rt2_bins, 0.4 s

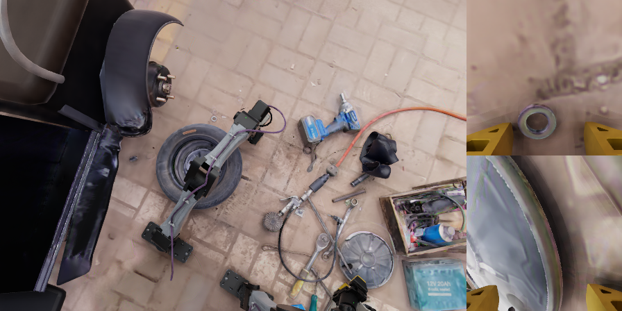R 222 -493 34, 64 -11 -76, -74 19 -65, 51. L 534 110 13, 14 -3 -99, -12 -99 1, 40. Camera 197 -24 1295, 17 12 -98, 50 -86 -1

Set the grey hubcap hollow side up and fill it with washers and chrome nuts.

0 133 127 122 128 128 129 117 128 128 128 127 127 128 146
